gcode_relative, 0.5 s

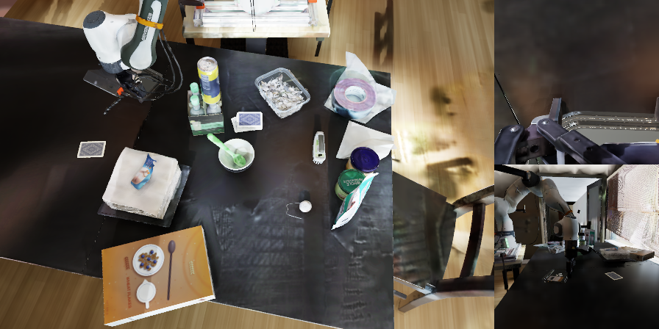R 409 -474 1, -1 -1 -100, -46 -89 1, 88. Camera 1186 -33 950, -46 0 -89, -1 100 0

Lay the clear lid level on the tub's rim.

G91 G1 X-20.6 Y1.6 Z-0.4 A0.2 B0.0 C-2.1 S87.8
